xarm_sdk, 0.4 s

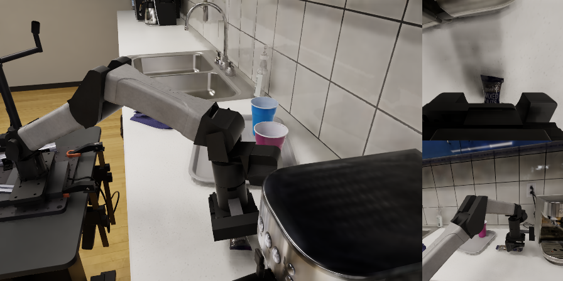R 446 -266 27, 13 -7 -99, -98 16 -13, 39. Camera 269 -740 524, 22 84 -50, 97 -26 0
arm.set_servo_cartesian([446.2, -265.6, 26.8, -172.3, -2.5, -99.6])
arm.set_gripper_position(444)

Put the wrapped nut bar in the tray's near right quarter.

arm.set_servo_cartesian([450.1, -268.2, 59.4, -170.1, -3.8, -99.7])
arm.set_gripper_position(0)
